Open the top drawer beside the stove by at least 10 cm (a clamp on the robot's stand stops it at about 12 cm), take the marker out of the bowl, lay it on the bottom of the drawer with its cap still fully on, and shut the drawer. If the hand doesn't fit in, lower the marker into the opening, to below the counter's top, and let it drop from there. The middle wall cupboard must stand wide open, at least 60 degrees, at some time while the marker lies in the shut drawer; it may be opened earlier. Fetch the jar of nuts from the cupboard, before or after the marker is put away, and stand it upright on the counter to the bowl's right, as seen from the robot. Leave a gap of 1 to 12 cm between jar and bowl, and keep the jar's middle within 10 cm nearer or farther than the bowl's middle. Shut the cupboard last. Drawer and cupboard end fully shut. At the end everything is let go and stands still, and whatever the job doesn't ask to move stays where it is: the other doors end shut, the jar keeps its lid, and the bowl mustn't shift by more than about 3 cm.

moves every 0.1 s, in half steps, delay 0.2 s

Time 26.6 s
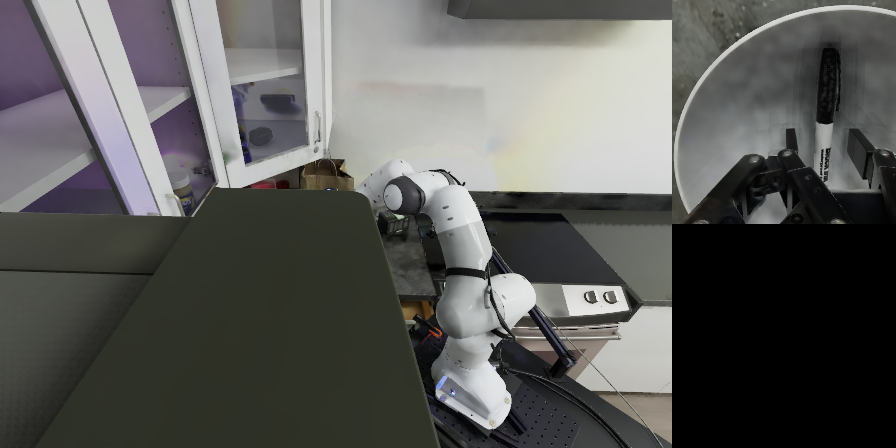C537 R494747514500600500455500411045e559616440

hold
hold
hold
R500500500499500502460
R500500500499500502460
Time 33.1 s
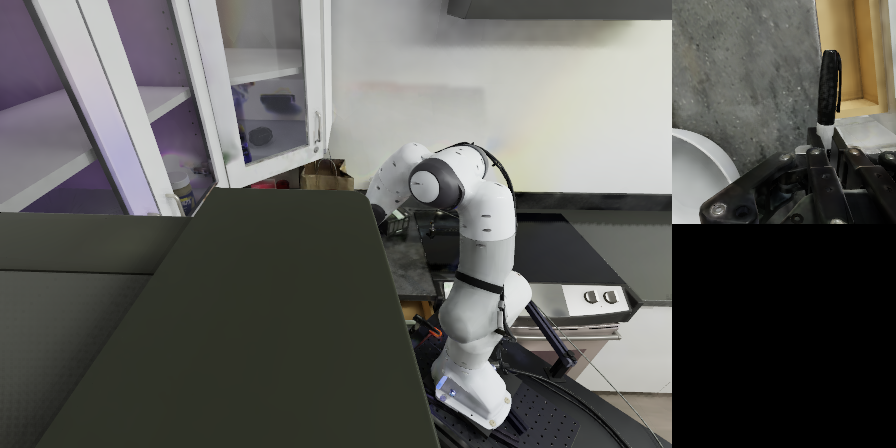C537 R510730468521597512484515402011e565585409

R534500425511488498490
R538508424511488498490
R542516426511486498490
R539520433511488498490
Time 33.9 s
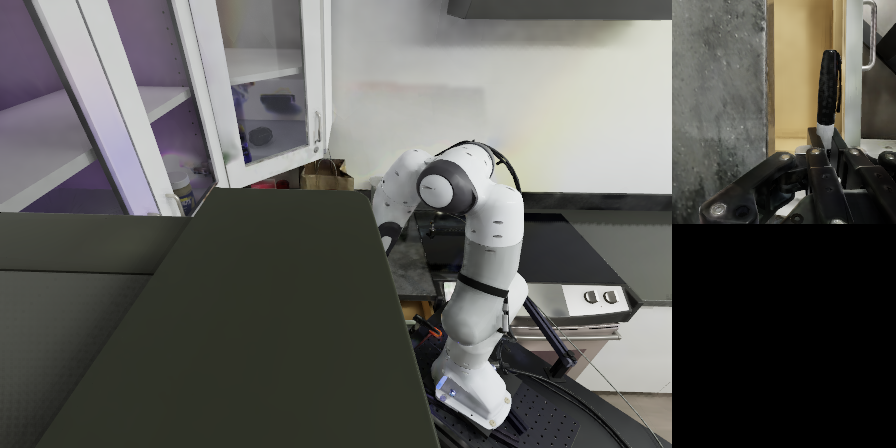C537 R519736452527594521497523403011e565583404

R527590508500500506490
R520592509500500506490
R510576508500500506490
R502568507500500506490
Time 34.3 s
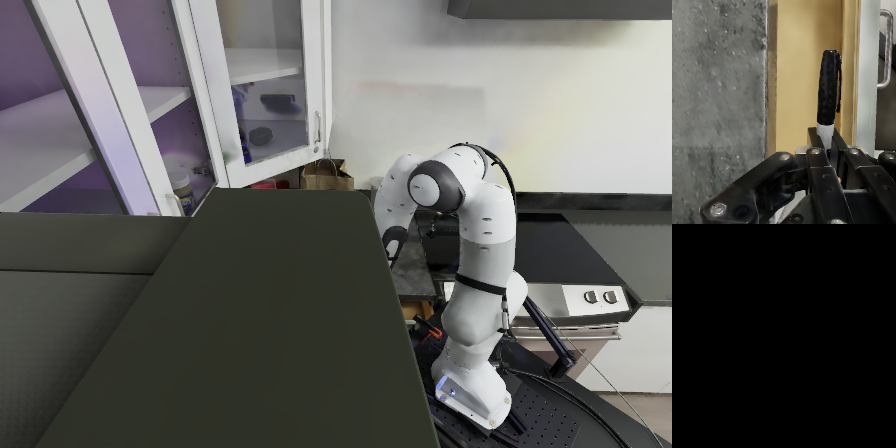C537 R526746455528593523498524403011e562587409

R495560502499500508490
R493552502501498509490
R494546498499498508490
R493540495499500508490
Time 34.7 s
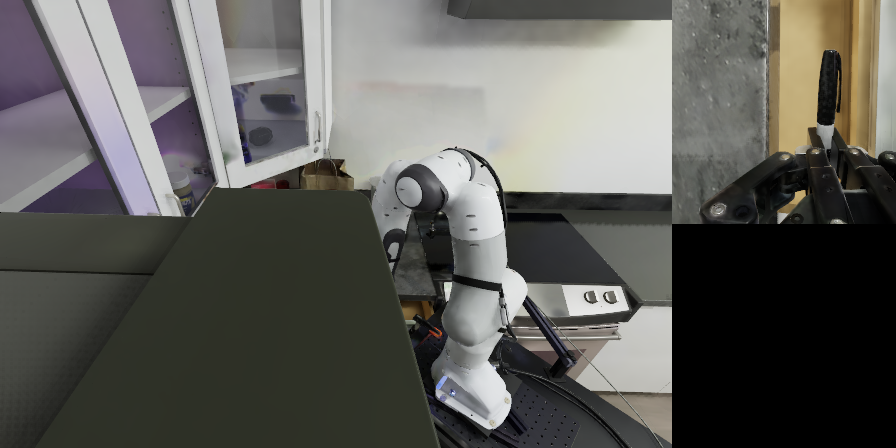C537 R529754458528593523498524403011e558592416

R492536493499500508490
R489528490499500508490
R490526488499500508490
R490526488499498508490
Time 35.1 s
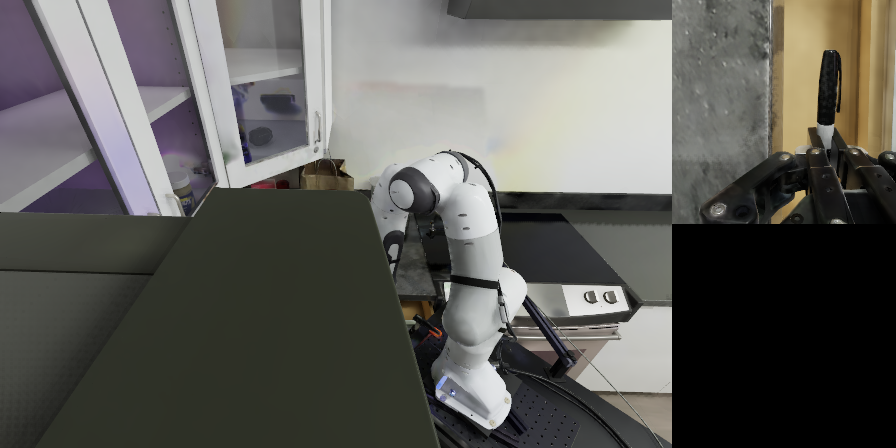C537 R530758460528593523498524403011e556595419

R490528488499498508490
R490524486499500508490
R489520483499500508515
R487514483499500508515
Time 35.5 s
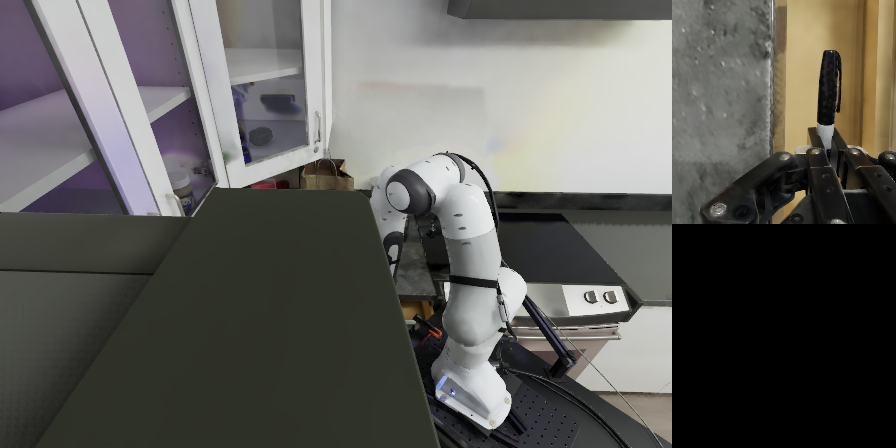C537 R531760461528593523498525403011e555597420

R486512480499500508515
R487510483499500508507
R488508485499500508500
R492508486497500508500
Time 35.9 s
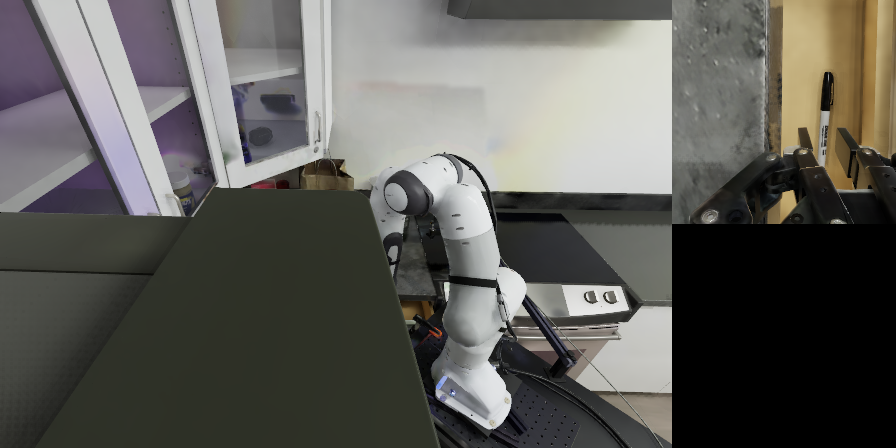C537 R530761460527593524498525403026e554598420

R496506488
R500504489
R502500494
R503498497
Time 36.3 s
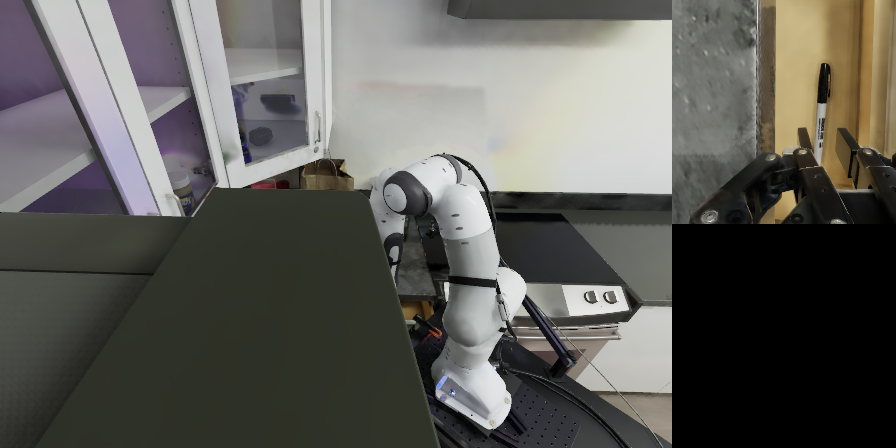C537 R529763459525594523497524403027e554598421

R503496497
R503496497
R501496496
R501496496
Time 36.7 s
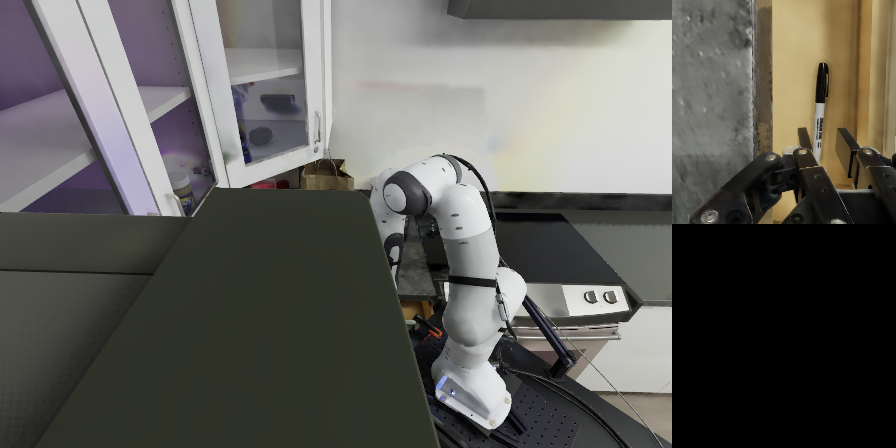C537 R529763459525594523497524403027e554598421

R499496497
R498496499
R498496499
R500496500
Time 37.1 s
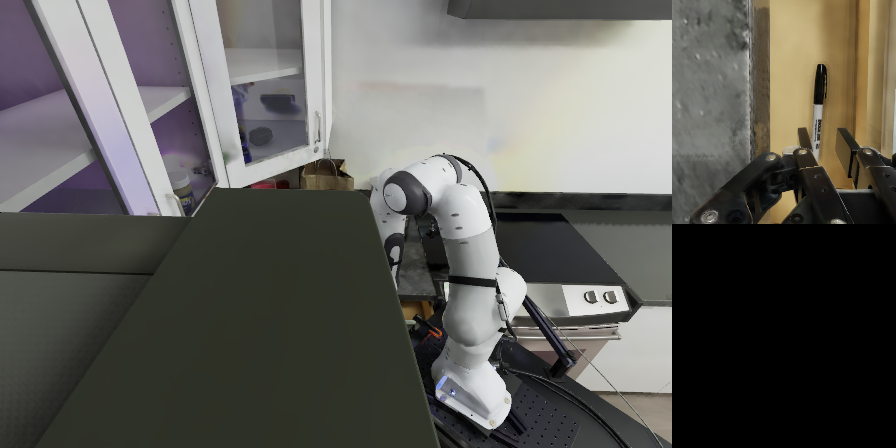C537 R529763458525594522497524403027e554598421

R501496503
R501496503
R502496501
hold
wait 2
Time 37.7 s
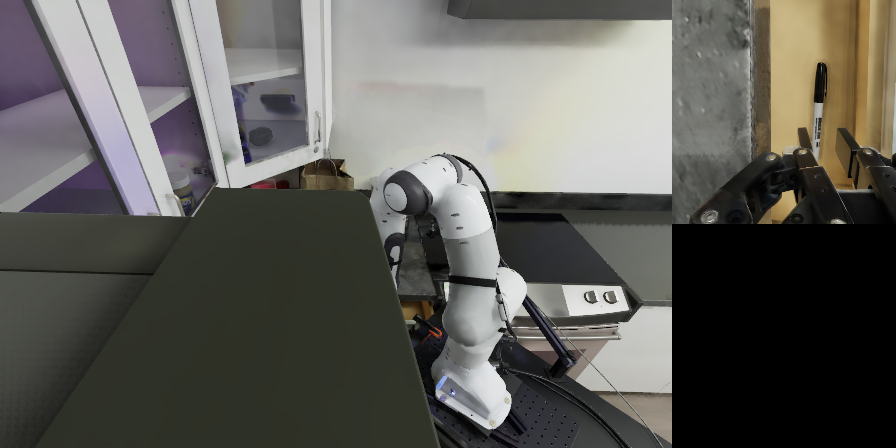C537 R529762458524594522497524403027e555598421

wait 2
R497486497
R494474494501498498500
R491458473500490494474
R490446456501482492474
R493452431501470485477
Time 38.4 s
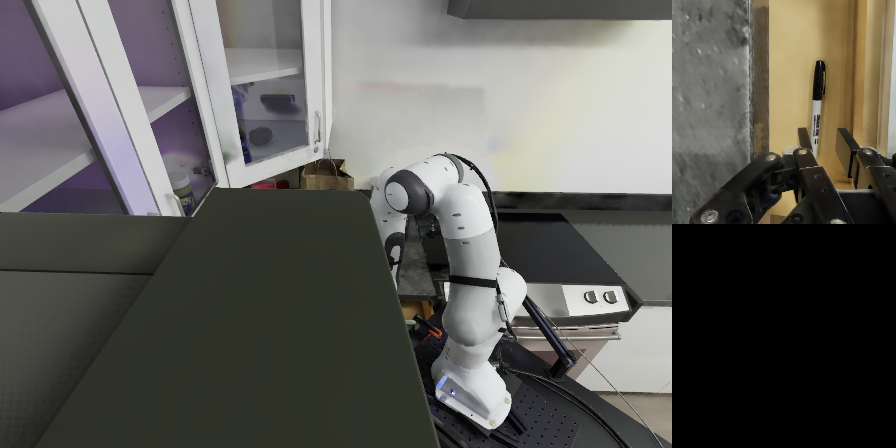C537 R528760457524594523498524403023e555596419

R497462414501462481487
R501476403501454479500
R502484401502450477500
R503490433502464484500
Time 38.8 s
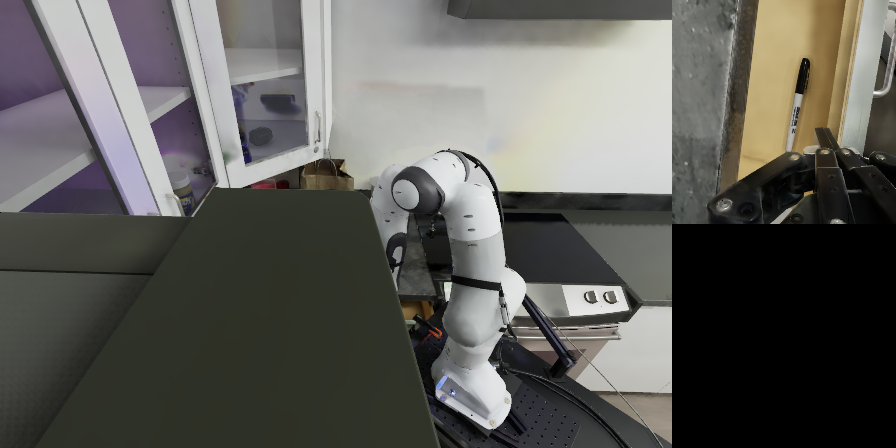C537 R526755446525593526516523404000e556592413

R503498444504462484500
R501504449504458482500
R501526462506454479500
R499548474507450475500
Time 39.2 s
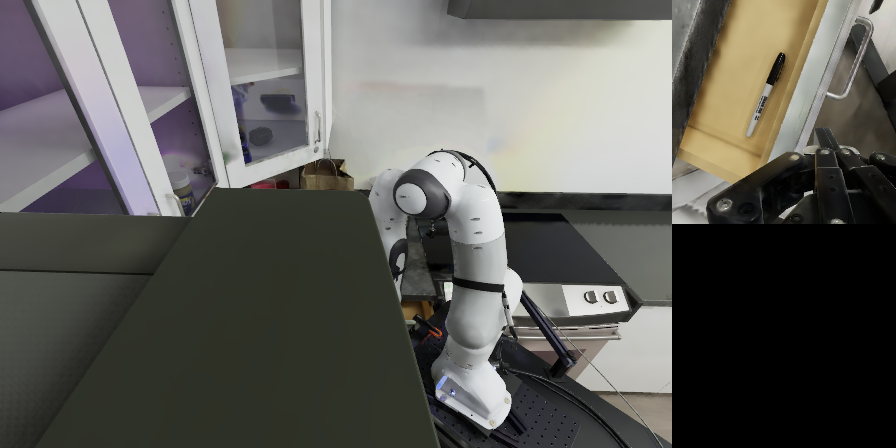C537 R526755434526591532537521410000e553590408

R496574492508450473500
R495598507506450472500
R491608520506454472500
R489610530507456470500
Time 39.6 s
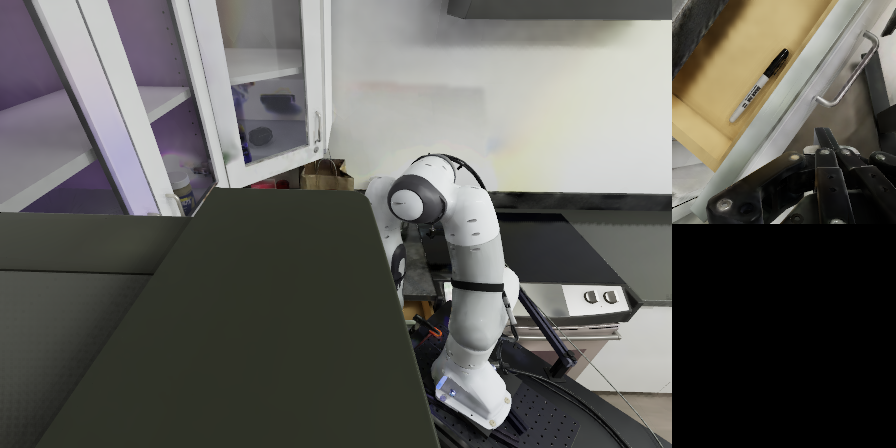C537 R527760430526587542561519423000e547594407

R490592539507458470500
R489574547508460471500
R491550554508464473500
R491532560508466473500
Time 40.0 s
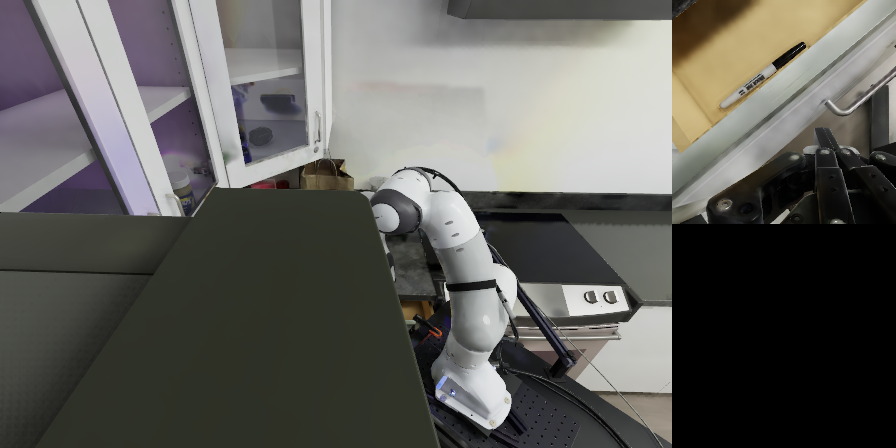C537 R527771434528582550578511438000e538604411

R492522569508466471500
R493516578508464471500
R494516593511464470500
R494514615513464471500
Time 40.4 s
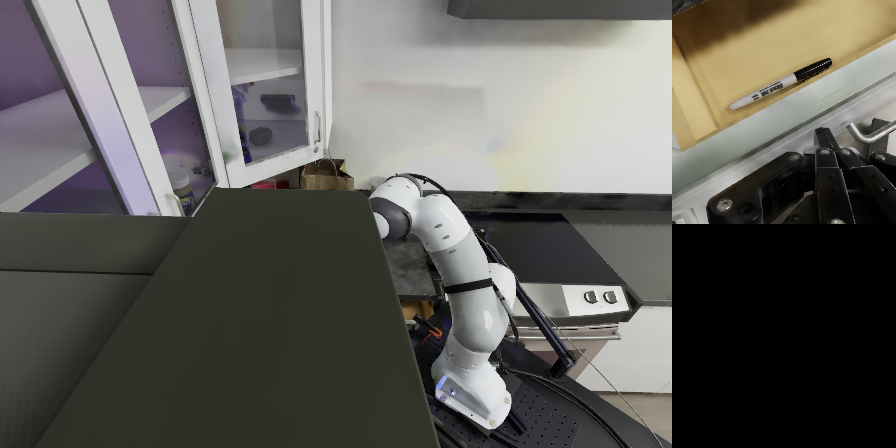C537 R527773440529578556588502452000e534608412

R493512600511472476500
R491512605511476481500
R491512607509478480500
R492512586508482484500
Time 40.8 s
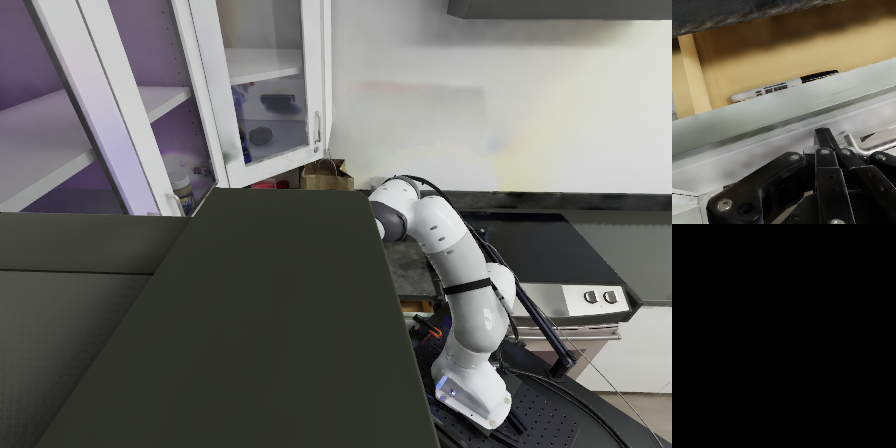C537 R528773451528573562594493466000e533611413

R491512588509488488500
R492512586507492492500
R494514574506494494500
R495514573504496495500
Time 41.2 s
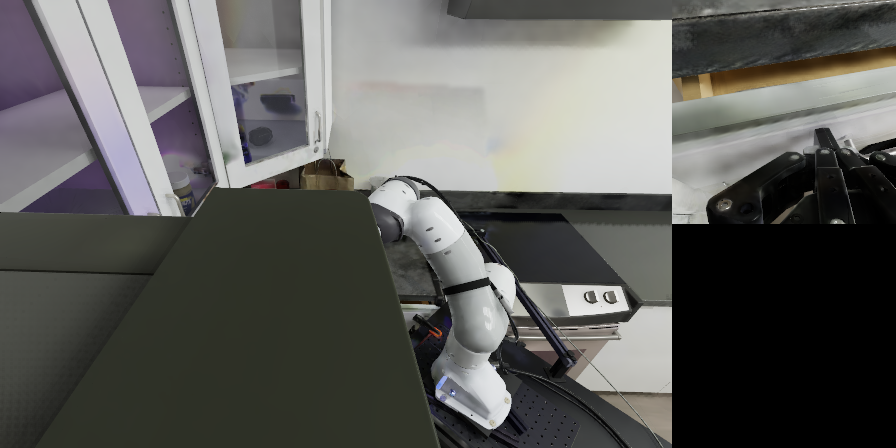C537 R528773461528570566595489472000e533612415

R494514568
R495514560
R495514556
R495516549
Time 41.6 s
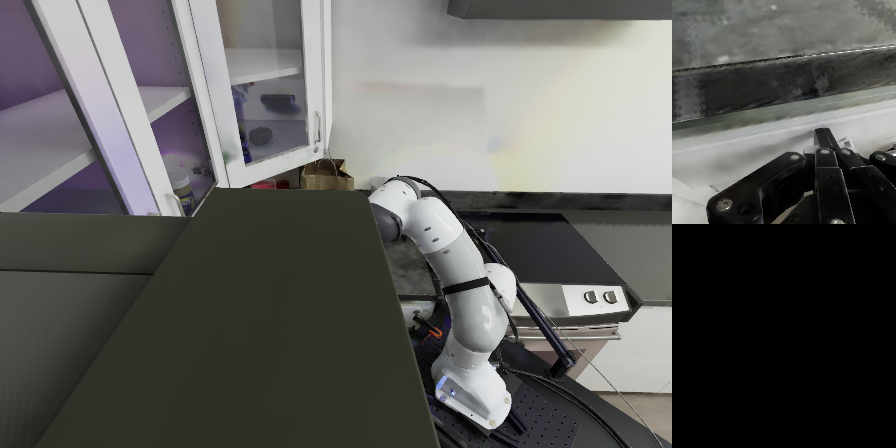C537 R528773467528569567595488472000e534614417

R494516545
R495516543
R495516538
R495516537
